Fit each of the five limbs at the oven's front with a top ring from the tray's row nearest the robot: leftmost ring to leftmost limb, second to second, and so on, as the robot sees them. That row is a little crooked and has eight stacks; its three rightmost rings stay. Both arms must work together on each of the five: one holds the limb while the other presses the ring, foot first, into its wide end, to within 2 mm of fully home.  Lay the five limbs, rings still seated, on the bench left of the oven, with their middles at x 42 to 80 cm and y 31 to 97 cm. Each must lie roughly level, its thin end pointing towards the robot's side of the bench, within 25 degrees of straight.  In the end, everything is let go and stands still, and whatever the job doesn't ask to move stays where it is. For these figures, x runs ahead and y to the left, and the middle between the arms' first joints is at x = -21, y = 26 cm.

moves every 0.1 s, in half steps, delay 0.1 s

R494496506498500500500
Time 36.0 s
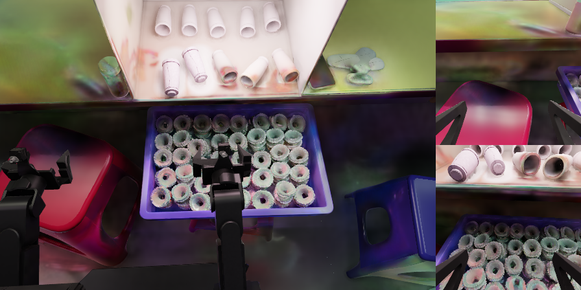C565 R508685336492537593600501509099e527697221 L395688332496538592600501504099e389697215

R489488512496500500500 L500504498
R471474525494500500465 L498506498
R458456540492500500465
R444446547492498502480
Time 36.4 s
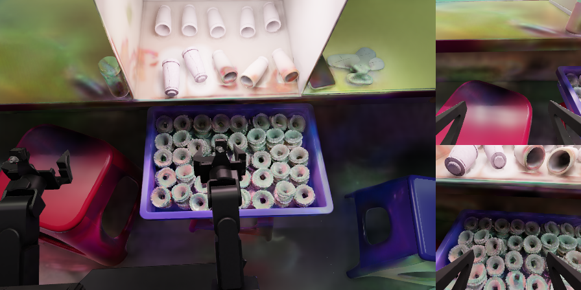C565 R504684339492544589600500509065e524697228 L395688332496538592600501504099e389697215

R446448547492500500500
R446456547490500502500
R442458549488498501500
R443460551488498499500e475478595
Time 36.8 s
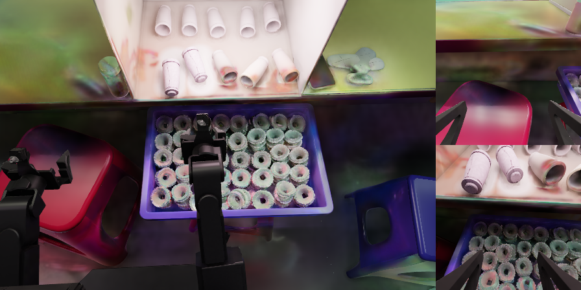C565 R494677347493553584600500509063e517696245 L395688332496538592600501504099e389697215

R443460551490498502500e481472593
R447466552488498497500
R453472552488500497500
R460478536494498502500
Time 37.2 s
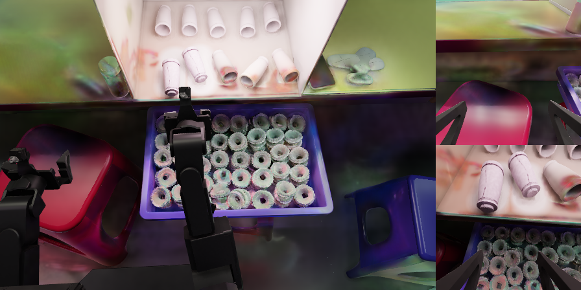C565 R484671356493561579600499509063e513691260 L395688332496538592600501504099e389697215

R470488531494498502500e500476546
R479496529492500500500e508476544
R478492535494498496500
R486488531496500498500
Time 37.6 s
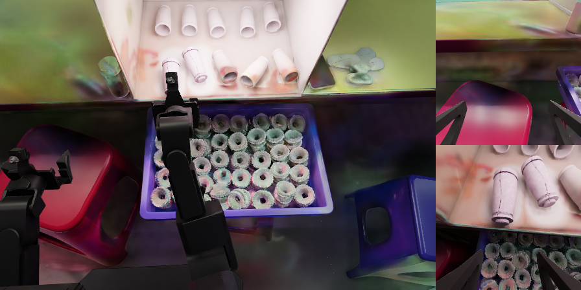C565 R479669362492564576599500510063e511687269 L395688332496538592600501504099e389697215

R489494517
R489498514e511486523
R487496513498500502500e515484523
R493494518
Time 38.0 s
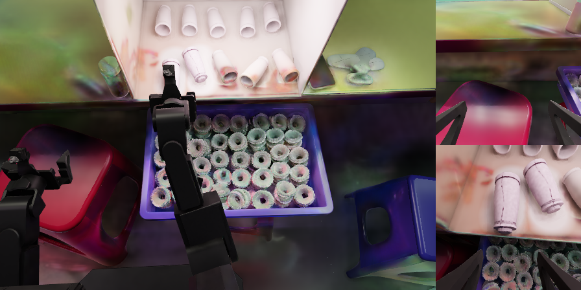C565 R476670364492566574599500511063e511685273 L395688332496538592600501504099e389697215

R499494520
R497500518498500500500
R495500518e511484523
R495492514e511486519
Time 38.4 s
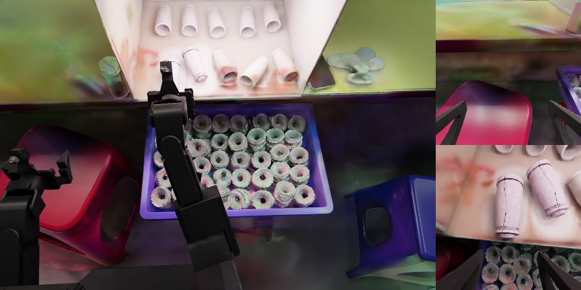C565 R475671367492568573599501510063e512683275 L395688332496538592600501504099e389697215

R504490508
R504492504
R504492504
R504492504
R504492504
R504492504
R504494504
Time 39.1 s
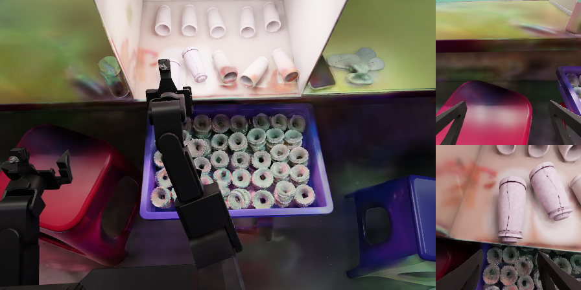C565 R475670368492567574599500511063e513682277 L395688332496538592600501504099e389697215

R504498502
hold
hold
hold
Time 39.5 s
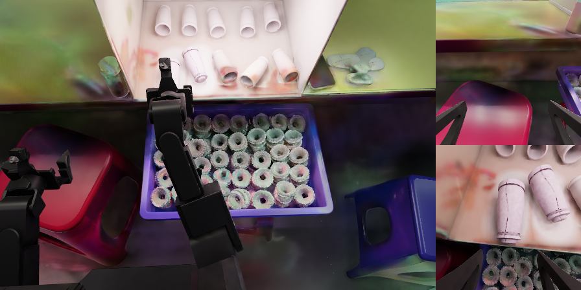C565 R476670368493567574599499511063e513682277 L395688332496538592600501504099e389697215

hold
R498504508 L506496496498500494500
R495508518500502502500 L514494493496502490500
R494520536502504500500 L531482489497502478500
R490530550504504500500 L543470484496502466500
R488538549e497482522 L547460480496502462481
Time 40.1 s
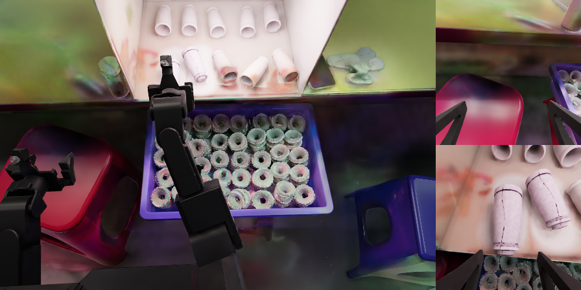C565 R477673375495564577600498508063e513680279 L401689330505545589599486502099e392698215

R482540541e499480524 L541458480496502462481
R489522527 L543456482496502462491
R495514512 L543454484496500464500
R496506504 L545452488498502462500e525502515
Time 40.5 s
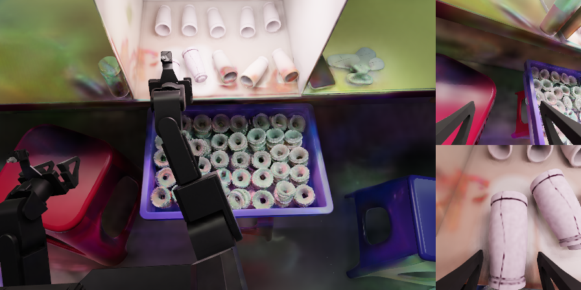C565 R475678381495565575600499507063e512678282 L410685325519550584592460503079e400699216

R496502500 L545452488498502460500e515502515
R494498500502500502460 L547458486496504466500
R494496500502500502460e514494507 L555454487498506464500
R494496498500498500460e516492507 L563454489498504460500e523500517
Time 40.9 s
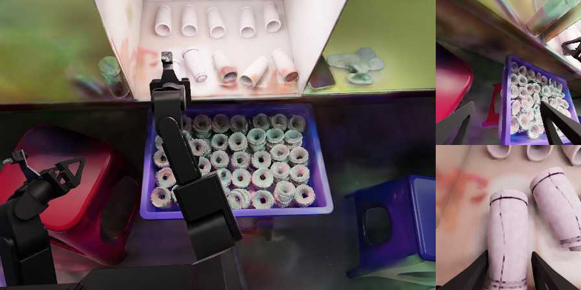C565 R475679381494565576600502506043e513677283 L419681322535548580577436505079e405699218

R498492498502496496460 L553456491496502462500e507500516
R499480484502500502460 L555458489498508466500
R499468472500500504460 L552458493498504464500
R496458452500498510490 L558462493496504460500e525500515
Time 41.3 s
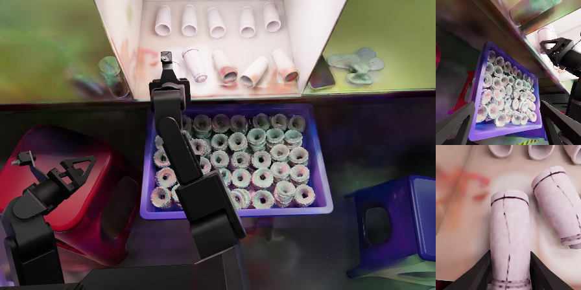C565 R474676379493566575600501508043e515677283 L429676319548543576557418510079e410699220

R495458440497496514490 L558462497496504460500e511500517
R493476428495494522490e524522469 L548472502495504470500
R492488424493494526490e524526463 L552472509496506464500
R496494422493494522490 L545480514498504468500e519498517
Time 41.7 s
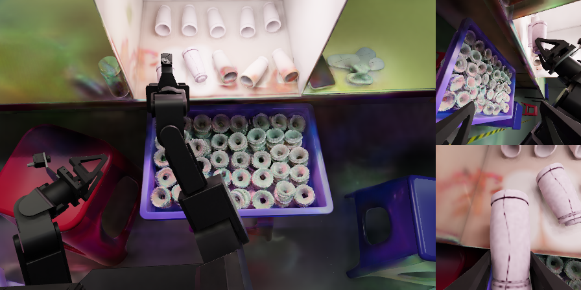C565 R474670367483569571599513511043e517680279 L441671319562531572532406513079e415699222

R480496419493490526490 L527494517495500478500e491500516
R478500421493492526490 L508506508496502496500
R478502423491494526490 L508498504
R470504420491492528490e508524458 L504496504e461502510
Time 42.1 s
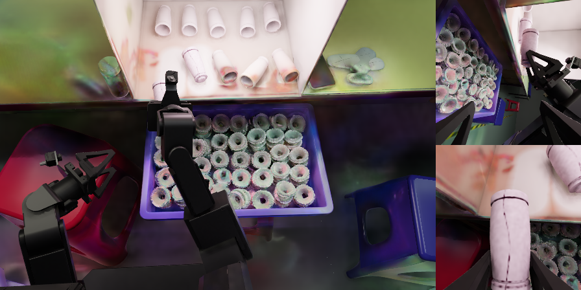C565 R471670352470570565595527515043e519685271 L444671320565527571522404517079e415699223

R464504420491490528490e512522459 L504496504e449502512
R468508422493490522490 L498498502502502506500
R470514424489492523490 L504490500
R464516426489492525490e506520454 L506490502e468500508
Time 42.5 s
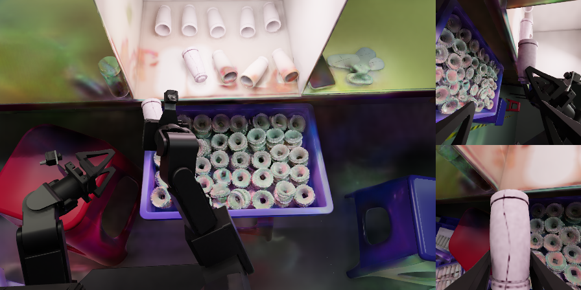C565 R465672339455568558588544518043e519689264 L444671321564527571522404517079e410699224

R461508436491494524490e512514467 L502496502e456500508
R472504449495492514490 L496500498
R482508457495494512490 L496498498
R484512461493496512490e517504481 L500496498
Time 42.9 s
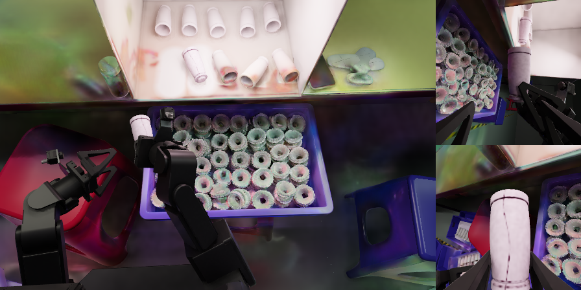C565 R460673330445564553581555518043e521691258 L444671321565527571523404516079e406699225

R482508465493496512490e521500489 Le464498504
R489506471498496504490 Le460498504
R487504475496498508490 L496502500
R485508473494498508490e516500493
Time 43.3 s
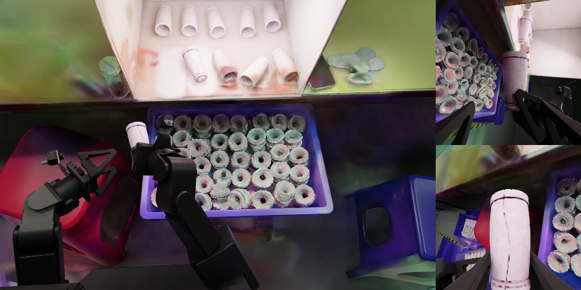C565 R458674326441563551578559518043e523692257 L444671321565527571523404516079e403699225

R485508475496498508490e522496497
R489504477500494504490
R491502480498496506490 Le474498503
R493502484496500506490 Le476498503
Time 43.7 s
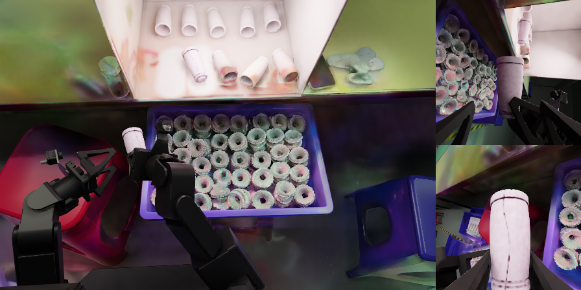C565 R456675324438561549576563519043e525691256 L445671321565526571520403516079e402699226

R495504486e506500496 L494502498
R495504488e508500498 L496500500
R497500488
R498500492
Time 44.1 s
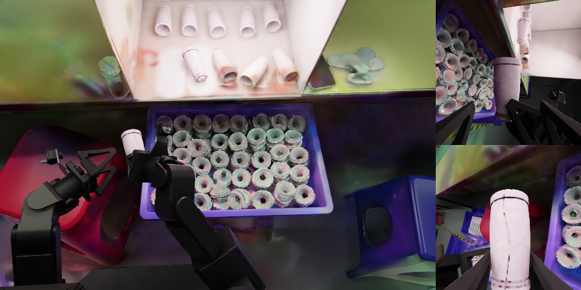C565 R456675323437561548575564517043e526691256 L444671321565527571522404516079e400699226

R496500492
R496500494
R498502496
hold
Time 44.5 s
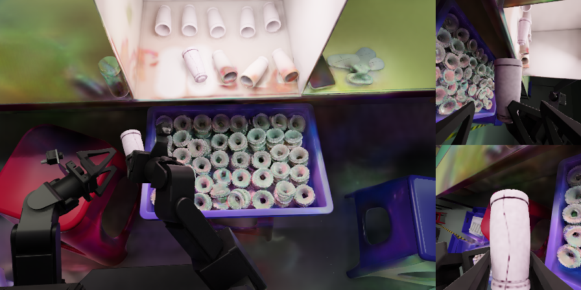C565 R455675322437561548575564518043e526691256 L444671321565527571522404516079e400699226

hold
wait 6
L506504506
L511506515
L528516533500498500500
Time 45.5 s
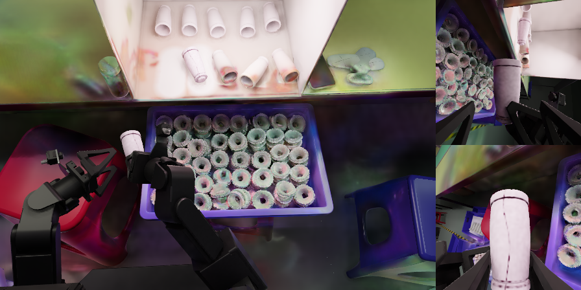C565 R455675322437561548575564517043e527691256 L445670321565526572522404515079e400698228

Re519490513 L542522550500496500500
Re523488517 L550528552e524498539
R504496502504498496490 L546528550496498500500e514496541
R500486508 L530524536
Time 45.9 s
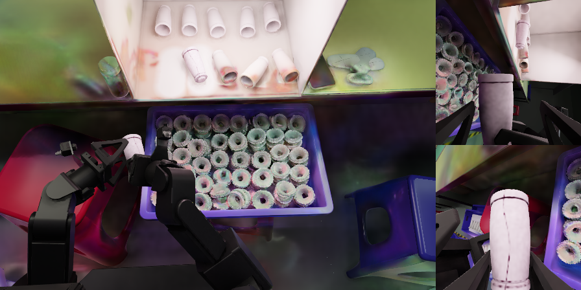C565 R456677320437562546575564517043e529691256 L452673330562525574522403514079e403698232

R500488506 L519522521
R498494504 L512514511
Re509492512 L512506507e500498508
Re510494510 L510504504498500498460e498498508
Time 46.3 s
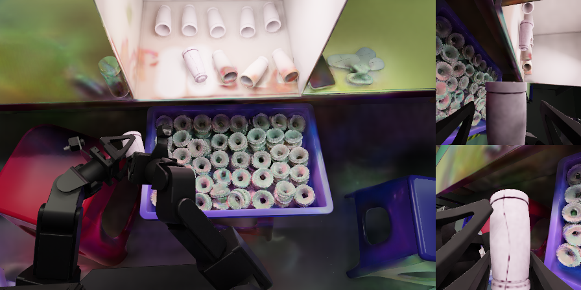C565 R455676321436560548574565517043e529690257 L454674332562526574522404515079e403698235

L506506504498502500460
L500508506498500500460
R502506500 L500502506500500500460
R502504500 L502504506500500500460
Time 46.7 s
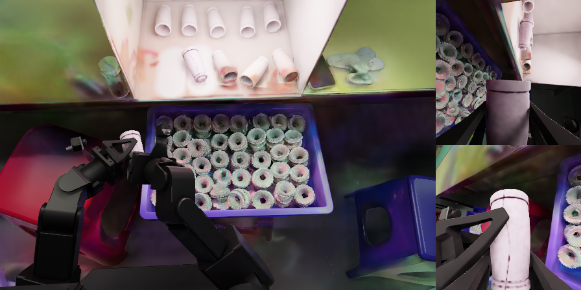C565 R455675322436560548574564518043e530690258 L454675332563526574522404515047e403698235

R502504500 L500504506500500500460
L500502504
hold
hold
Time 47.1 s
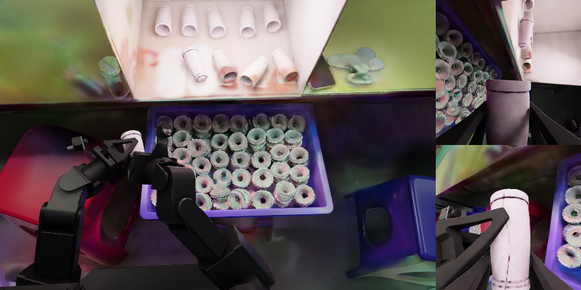C565 R456675322437560548575564518043e530689258 L455675333563526573522404515047e403698235

hold
R498502498498500500515
R498502498500500500515
R498500498500500500514
L502502496
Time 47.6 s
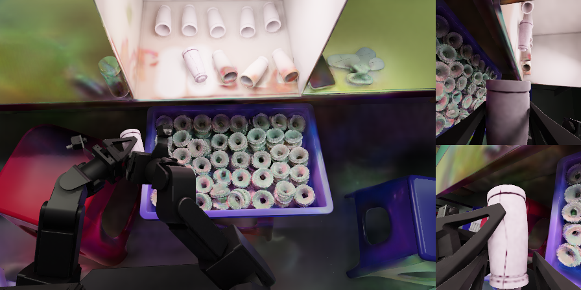C565 R456676322437561548575564517055e530689258 L454675334562526574522404515047e403697236

L502504496
L500504496
L500506496
R504494494 L500504496
R512488491
R529476481500496496500 L496502500504500502490
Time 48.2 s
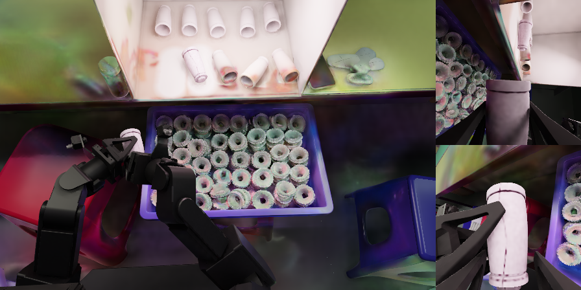C565 R456675320436561547574565517056e532688259 L454674334563525574522404515047e402697236

R547470474500494492500 L494502500508500504490
R557484487503488484500e587454530 L486510497515502513490e450496492
R552500493501480478500e596440537 L480520493523506519490e433494485
R546534504499476470471 L479528489527510525490
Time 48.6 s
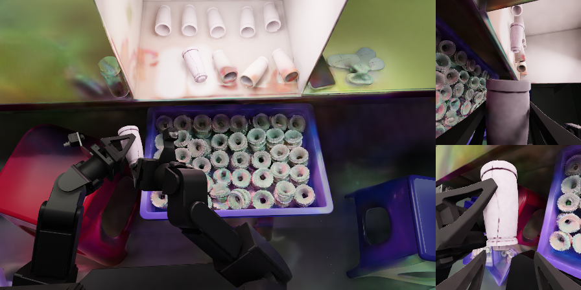C565 R464674315438569538578557524056e542683262 L453672334563518575528404500047e397697235

R528554507495474472471 L480530491527506523490
R515576511489476469484e543454532 L482528493527508523490
R515576519491478470500e540444546 L480530493527508523490
R521570527496478468500 L478530495527506523490
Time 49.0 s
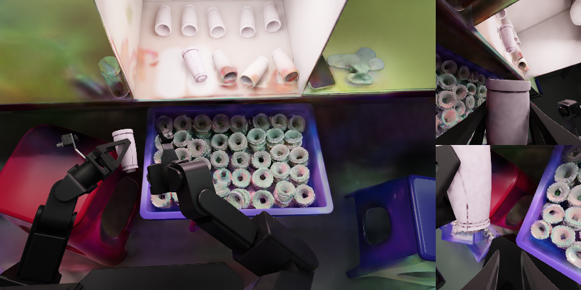C565 R467686315446581523581543540026e552675268 L449674333565509576542413475047e385695232

R511572521491476470500 L478532493525506523490
R505578516489476469500 L480530493527508525490
R505574520491478470500e493454558 L478528495527506525490
R505572520491478470500e487452563 L478528497527506523490
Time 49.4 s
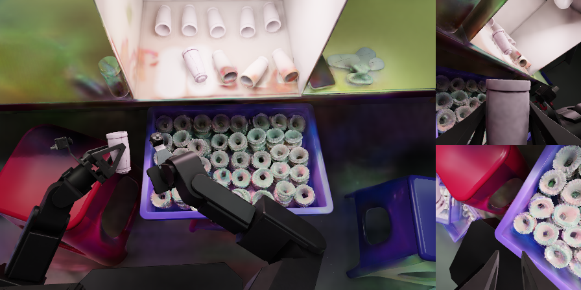C565 R466700316460591508579530553026e553667276 L444676333567502574553429454047e375692231

R509570522496474468500 L480524497529508523490
R509576520494478468500 L478526497529508523490
R501576514491478470500 L476520501529506523490
R491570516493476472500e447470558 L476514505529506523490
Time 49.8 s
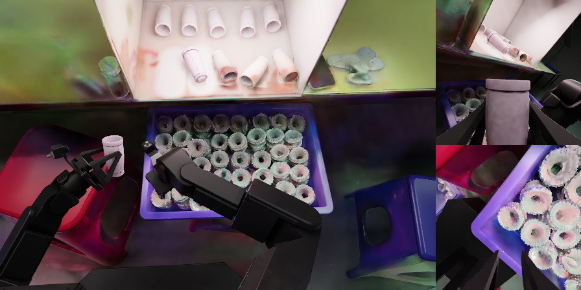C565 R468715317480598497571517568026e548661286 L441680331570496571560450438047e367688231

R497568520495476472500e445464559 L478508505531508522490
R503558518497482476500 L476512505533508524490e475482513
R499554512497492484500 L476514503531506524490e477484511
R500532506498496492500 L482508507515500511490
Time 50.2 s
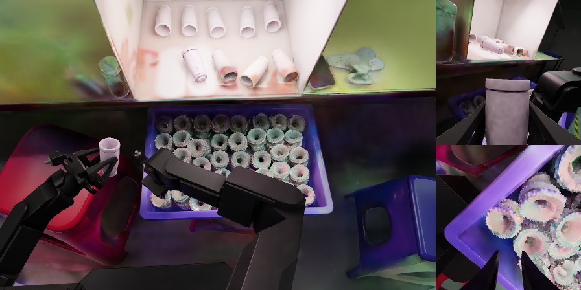C565 R467727318496600491562510578026e540657294 L438683330576491564561477425047e361685233

R500514510e487480519 L475502511519502513490
R500506508e491476520 L476498507531506518490
R505498512 L468504508531506522490
R501496512 L470508507531506524490
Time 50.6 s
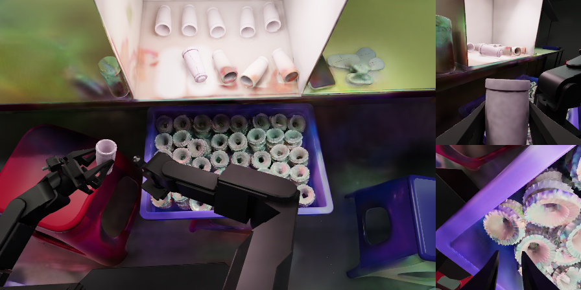C565 R467730318498600491561508578026e537656296 L434684330579488560560499420047e358682235

R499496512 L474506505531506522490
R501496512e495478516 L480506503527506519490
R500496510e495474518 L486504503519504513490
R504494510 L488504503517504511490
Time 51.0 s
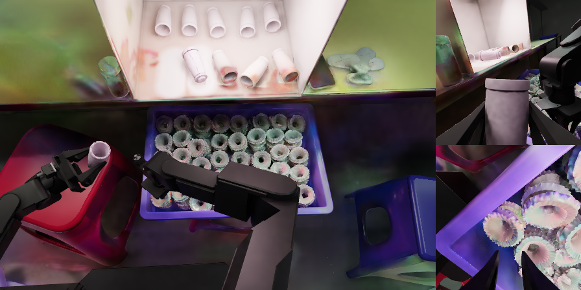C565 R467729319498600492562508578026e537654297 L430685330583487555556522420047e354679237

L488504501519506515490
R500504496 L484504503519504515490
L484502503517504513490
R500502496e495482514 L490502502515504511490
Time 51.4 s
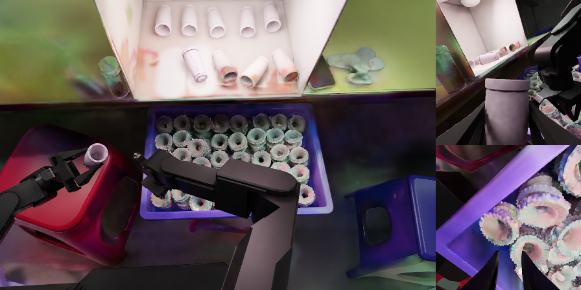C565 R467729320498600492562507578026e536652298 L428686330586487550551537422047e352677238

Re493482512 L496500502510502506490
R504496504 L498498502
R500496504 L500496502
L498498502
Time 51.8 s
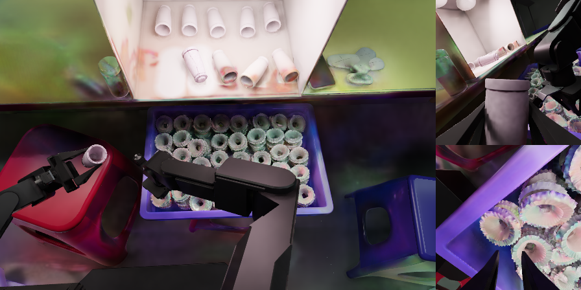C565 R467730319498600491562508578026e536651299 L427687330586487549550541424047e351676239

hold
L498498504
hold
hold
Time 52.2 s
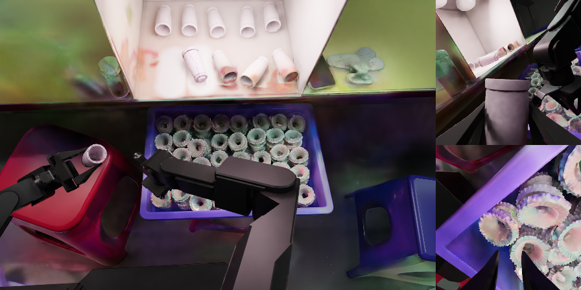C565 R467729320498600492563507578026e536651299 L427686330586487549549542424047e351676239

R498500496
hold
hold
hold
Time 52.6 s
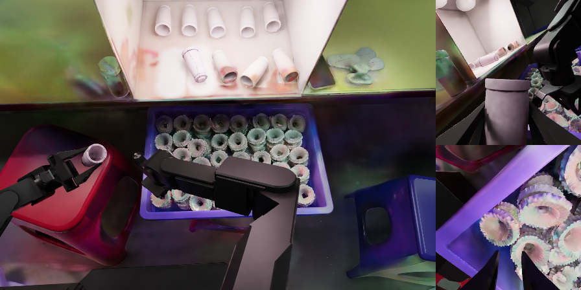C565 R467729319497600492563508578026e536651299 L427686330586487549549542424047e351676240

hold
R498506500
R496512502
R496526502
R494538500
R494542494
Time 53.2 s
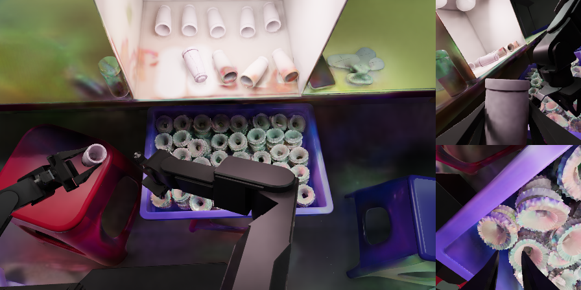C565 R466731321497600494562507578026e535651299 L427686330586487549549542424047e351676240

R498542490
R501546484
R501544486
R501536488
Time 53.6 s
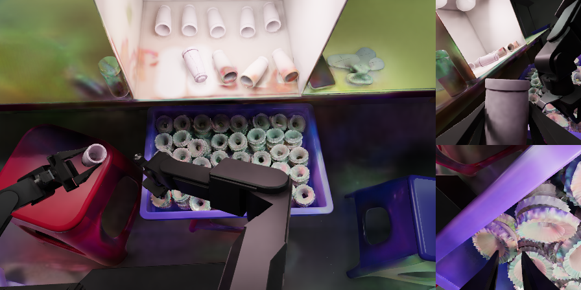C565 R466737321496600493563508577026e532653299 L427686330586487549549542424047e351676240

R500532490
R500524490
R501518488
R501516488498498500490
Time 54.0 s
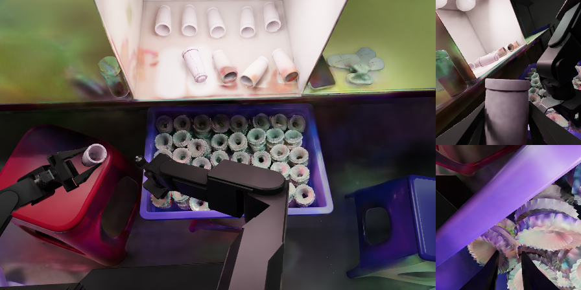C565 R466739321497600493563508577026e531654299 L427686330586487549549542424047e351676240

R501514488498498500490
R502514490498500498495
R504514492
R504514492
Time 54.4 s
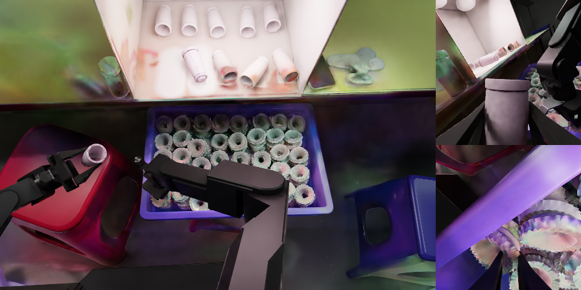C565 R465739321496600493562508578017e531654299 L427686330586487549549542424047e351676240

R504514492
R504510494498500500484
R502508496498500500484
R504508496500502498485
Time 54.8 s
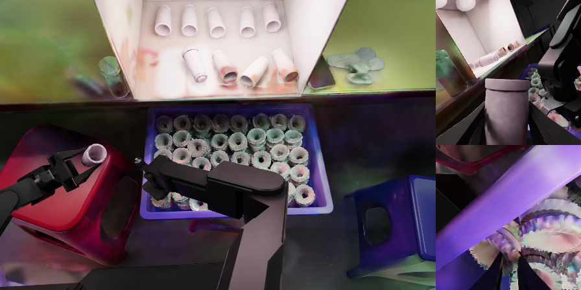C565 R465740320496600492562508578016e531655298 L427686330586487549549542424047e351676240

R504508496500502498486
R502508496498500500486
R502498494
R502488494
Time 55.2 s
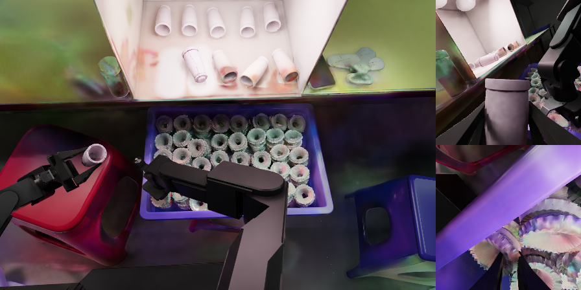C565 R465740320497600492562508578016e532655298 L427686330586487549549542424047e351676240

R508464492498504508490
R510440494495506516490
R526426499493510526490
R530420509493514530490
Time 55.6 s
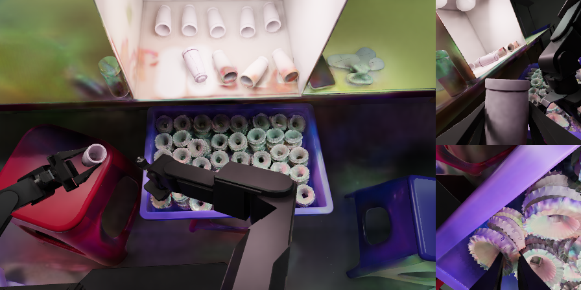C565 R468733318488599488565517574016e539653296 L427686330586487549549542424047e351676240

R529416511494516532490
R523416511494514534490
R520416505492512534490 L502500500
R520418507492514532490 L506502498
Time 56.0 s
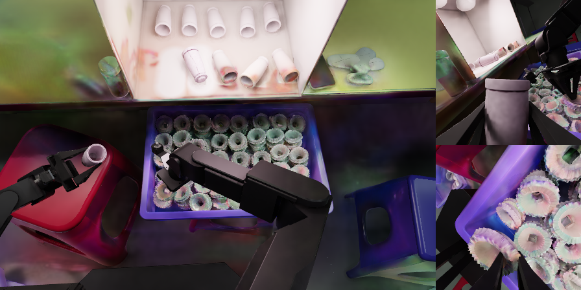C565 R474719320466593485568536564016e554649291 L427686330586487549549542424047e351676240

R516416509494514532490e556492461 L520510499
R511414513494514532490e550496462 L534518498
R504414510492514534490 L550522496
R503414514494514532490 L560524495
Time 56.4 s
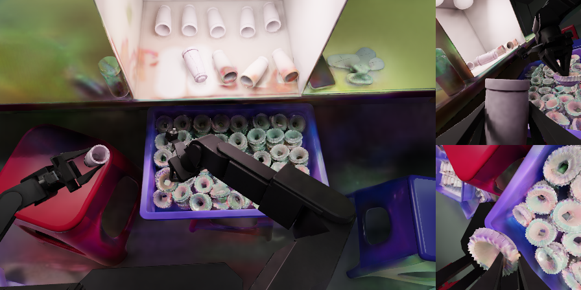C565 R476705322444581484565555553016e563648284 L431689330586488549549543424047e353677240

R497412516494514532490 L560526493
R491416516495514530490 L558530493
R479422515495514530490 L557530491
R473432515497512528490 L555530491
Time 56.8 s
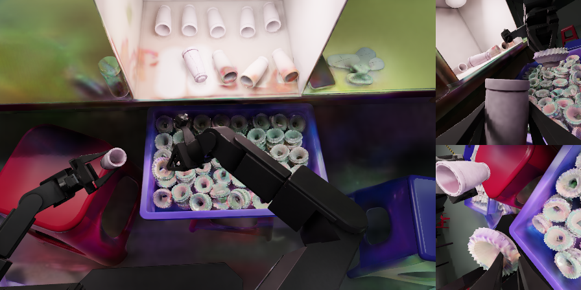C565 R473690325426566487557571542016e567648281 L441693330586487549549544425047e359681242

R480454507499506518490e498514492 L538522492
R478476503499502512490e488518497 L536520492
R466488500502498510490 L534520494
R466490502502498508490 L540518492
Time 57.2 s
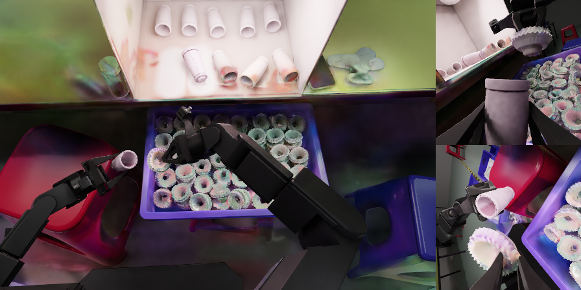C565 R470687326421560489552576538016e567650280 L446697330586487549549544425047e363684243

R478490505502500508490 L532514492
R488496503502498504490 L524514491
R490500502 L522514493
R486500501 L526512493
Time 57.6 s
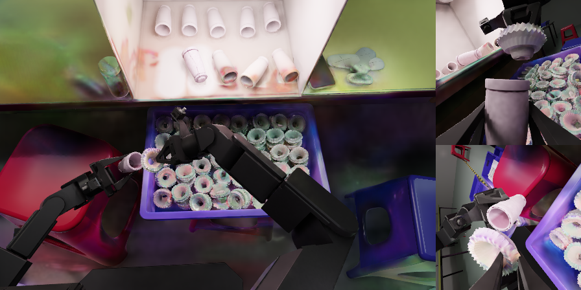C565 R467688327419558490551577538016e564652281 L450699330586488549549543424047e366685244

R486502501504496502490 L526510491
R488504501504494502490 L524512491
R490500500 L520510491
R492498498 L518508493
